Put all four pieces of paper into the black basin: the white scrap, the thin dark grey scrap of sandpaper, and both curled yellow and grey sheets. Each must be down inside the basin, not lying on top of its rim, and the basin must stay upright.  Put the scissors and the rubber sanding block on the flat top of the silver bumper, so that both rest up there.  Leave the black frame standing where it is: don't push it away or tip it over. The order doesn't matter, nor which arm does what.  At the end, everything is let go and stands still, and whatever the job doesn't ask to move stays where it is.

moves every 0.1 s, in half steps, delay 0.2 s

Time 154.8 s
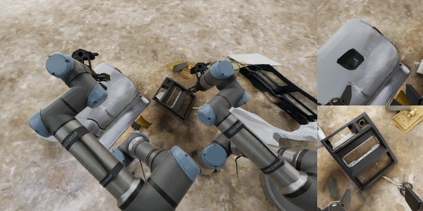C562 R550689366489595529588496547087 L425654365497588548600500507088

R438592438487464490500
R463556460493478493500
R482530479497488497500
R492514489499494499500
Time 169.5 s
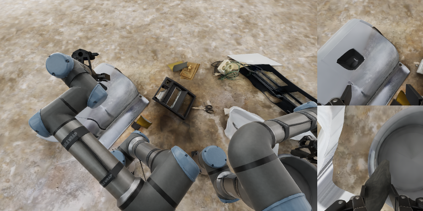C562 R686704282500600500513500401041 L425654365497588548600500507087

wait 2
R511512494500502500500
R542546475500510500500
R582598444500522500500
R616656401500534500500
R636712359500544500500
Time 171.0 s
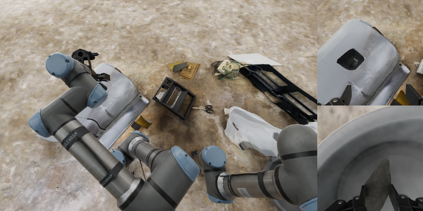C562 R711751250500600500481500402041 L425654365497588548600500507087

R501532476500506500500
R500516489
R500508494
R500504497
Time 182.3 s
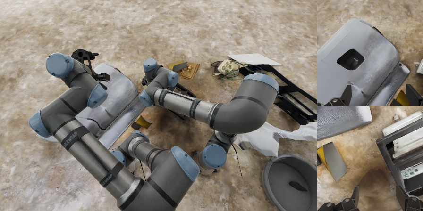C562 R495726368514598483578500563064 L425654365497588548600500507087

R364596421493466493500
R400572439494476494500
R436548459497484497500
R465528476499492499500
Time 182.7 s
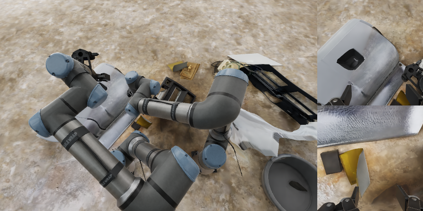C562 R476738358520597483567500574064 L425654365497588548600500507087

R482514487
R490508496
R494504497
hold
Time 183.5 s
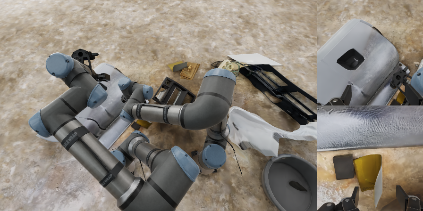C562 R472741355521596483564500577064 L425654365497588548600500507087

R507508501500502500482
R510518501500502500482
R514530500500502500482
R516538499
R511532497499502499494
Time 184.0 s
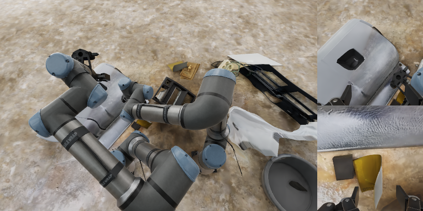C562 R472742355521596483565500576052 L425654365497588548600500507087

R510532496
R510530496
R508526494
R508526494
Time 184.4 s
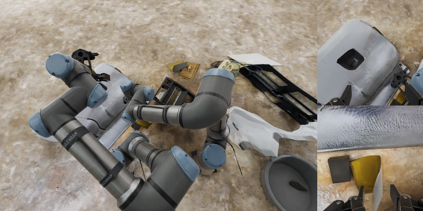C562 R473746355521596482565500576046 L425654365497588548600500507087

R507524496
R507518496500500500460
R506512497500500500460
R504508499500500500460
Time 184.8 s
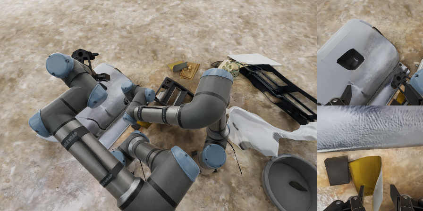C562 R474749355521596482566500575046 L425654365497588548600500507087

R501504499
R501504499500500500466
R501502499500500500481
R501502499500500500488
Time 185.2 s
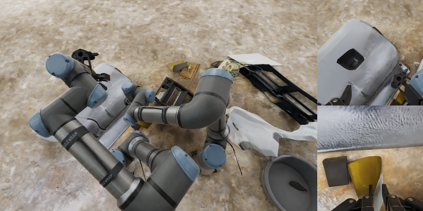C562 R474750355521596482566500575012 L425654365497588548600500507087

R501500499500500500488
R501500499500500500488
hold
hold
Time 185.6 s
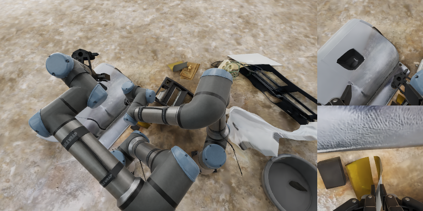C562 R474750354520596482566500575011 L425654365497588548600500507087

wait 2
R499488501
R496480504
R494470506
R492462508
R489456508
R490456510
R492464508
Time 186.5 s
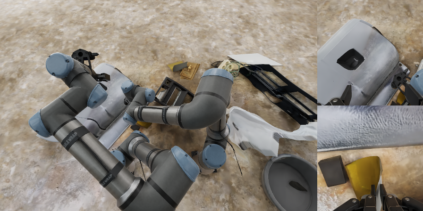C562 R474748355521596482566500575011 L425654365497588548600500507087

R493474507
R496482504
R497488503
R497492503
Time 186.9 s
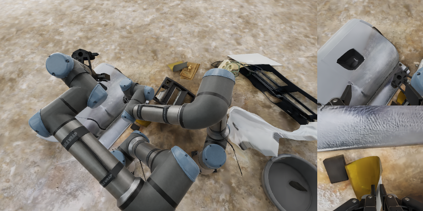C562 R473744355521596482566500575011 L425654365497588548600500507087

R497494503
R500496503
hold
R501500501500500500491
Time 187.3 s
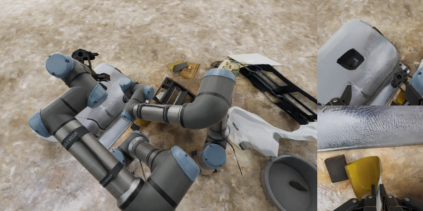C562 R473743356521596482566500575009 L425654365497588548600500507087

R500500500500500500492
R500502500500500500492
R500502500500500500493
R508490511500502500493
R534454542500510500492
R578400586499522501492
R637338629499534501492
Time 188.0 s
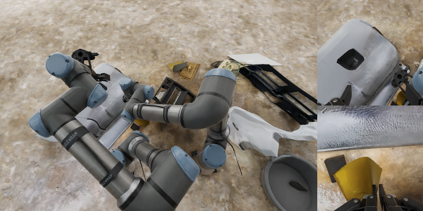C562 R474742357520596482566500575008 L425654365497588548600500507087

R623356612499530501492
R677312626499540501492
R641356591499530501492
R699312595499540501492
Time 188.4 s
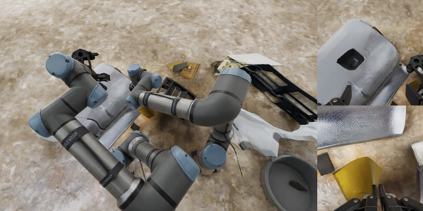C562 R487726370517596479575501566008 L425654365497588548600500507087

R658354568499530501492
R719310564499540501492
R671352541499530501492
R726314526500540503492
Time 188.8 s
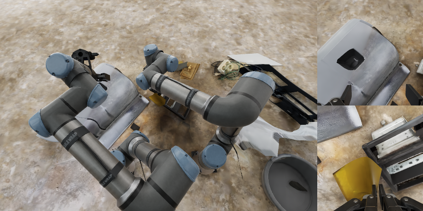C562 R508705381514596476584502555008 L425654365497588548600500507087

R675358512500530503492
R714332490500536503492
R663374485500528503492
R684358464499532501492
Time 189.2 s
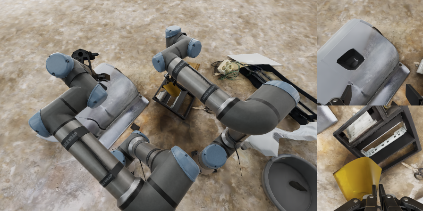C562 R532686385509596475591503542008 L425654365497588548600500507087

R678364449499532501492
R654382448499528501492
R610416458499520501492
R568448472500512500492
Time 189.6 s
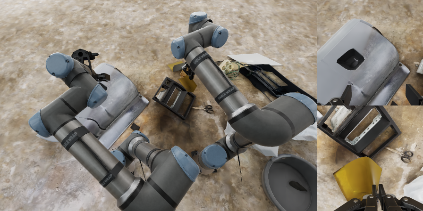C562 R554669381505596473596503529008 L425654365497588548600500507087

R535472484
R517486492
R507494496
R503496497
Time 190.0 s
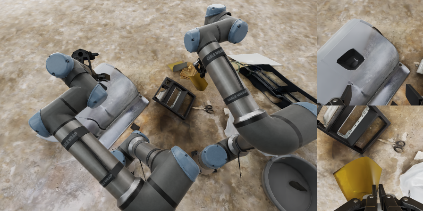C562 R562663378503596473597503525008 L425654365497588548600500507087

hold
hold
hold
hold
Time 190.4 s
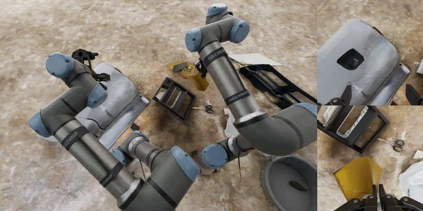C562 R563662377504596473597503524008 L425654365497588548600500507087

hold
R504502501
R520506506500506500492
R545508509500512500492
R579514511500522500492
R613520511500532500492
R648526507500542500492
R681532500500550500492
R709536486500558500492
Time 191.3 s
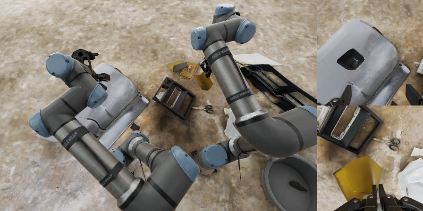C562 R573663379501596473599503514008 L425654365497588548600500507087

R735540469500566500492
R756544445499572499492
R701536449499556499492
R709538427499560499492
